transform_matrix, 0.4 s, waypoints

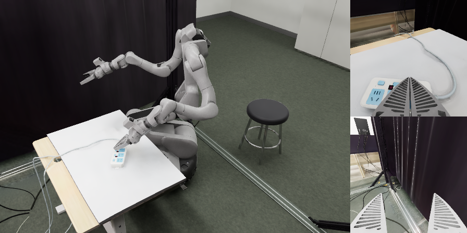R 516 -230 109, 91 0 -41, 1 -100 1, 119. L 203 523 50, 76 3 -64, 3 -100 -1, 0. Base. Camera -50 1885 1187, -5 -82 -56, -100 6 0
right matrix: 0.414 0.006 0.910 0.516 0.010 -1.000 0.002 -0.230 0.910 0.008 -0.414 0.109; gripper: 0.119
left matrix: 0.644 0.034 0.764 0.203 0.017 -0.999 0.030 0.523 0.765 -0.006 -0.644 0.050; gripper: 0.000
base: 0.000 0.000 0.000

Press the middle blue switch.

left matrix: 0.638 0.030 0.769 0.210 0.019 -1.000 0.023 0.560 0.770 0.000 -0.638 0.056
